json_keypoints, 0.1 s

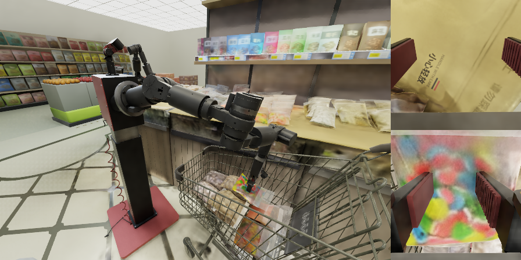R 353 -684 -259, -3 11 -99, -98 -22 0, 44. L 379 449 151, 28 -3 -96, -65 -74 -17, 86. Camera -266 -973 360, 58 71 -40, 78 -63 0
{"right": {"points": [356.5, -696.4, -139.4, 384.3, -676.7, -258.8, 322.4, -690.7, -258.6]}, "left": {"points": [345.4, 452.7, 265.9, 345.0, 409.9, 142.0, 413.8, 488.1, 159.8]}}

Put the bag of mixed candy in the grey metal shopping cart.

{"right": {"points": [356.5, -696.5, -139.4, 363.2, -681.7, -258.7, 343.7, -686.1, -258.7]}, "left": {"points": [345.4, 452.8, 266.0, 345.0, 410.0, 142.0, 413.8, 488.2, 159.9]}}
